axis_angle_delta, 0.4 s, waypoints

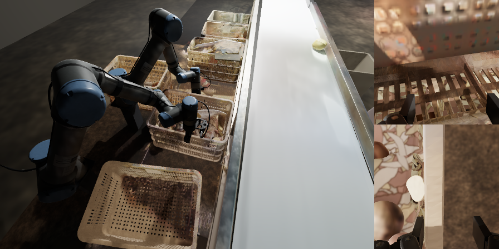R 512 115 251, 0 1 -100, 1 -100 -1, 51. L 462 509 102, 21 -41 -89, 97 2 22, 70. Camera 670 -434 1122, -18 59 -79, 95 30 0

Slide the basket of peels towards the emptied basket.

right position: -0.1 -0.3 0.0; gripper: 5.0
left position: 0.0 -0.3 0.0; rotation: 0.96 -0.29 0.05 0.2; gripper: 7.0
